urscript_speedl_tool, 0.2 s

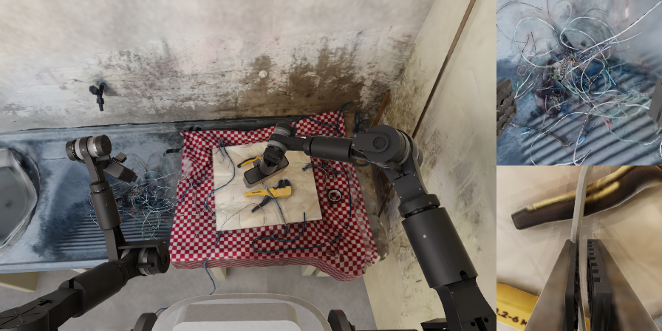R 25 1160 524, -10 98 18, 87 0 49, 5. L -448 1121 534, 13 97 22, 87 0 -49, 79. Camera 1285, -2 89 45, 100 2 0

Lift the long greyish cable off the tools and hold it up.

speedl(in_tool([0.000, 0.000, 0.000, 0.00, 0.00, 0.00]), a=5) # right
rq_move(245) # right
speedl(in_tool([0.000, 0.000, 0.000, 0.00, 0.00, 0.00]), a=5) # left
rq_move(0) # left
